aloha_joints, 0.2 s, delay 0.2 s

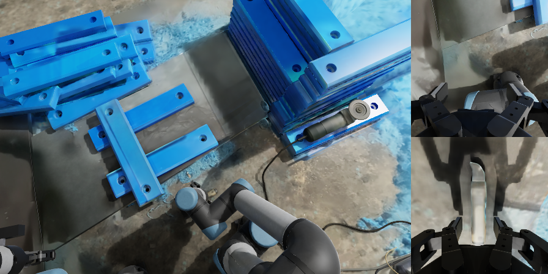R joints -161 -100 155 -143 -106 -80, 204 -130 1, 4 -27 -96, 99 15 0, 46. L joints -184 -131 110 -68 -90 8, 190 393 360, -3 0 -100, -20 -98 1, 85. Camera 66 -71 1209, 30 -13 -94, -39 -92 0
[-3.205, -2.283, 1.919, -1.179, -1.571, 0.139, 1.00, -2.818, -1.737, 2.712, -2.496, -1.842, -1.397, 0.54]

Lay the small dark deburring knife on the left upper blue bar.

[-3.205, -2.283, 1.919, -1.179, -1.571, 0.139, 1.00, -2.818, -1.738, 2.712, -2.493, -1.842, -1.397, 0.07]
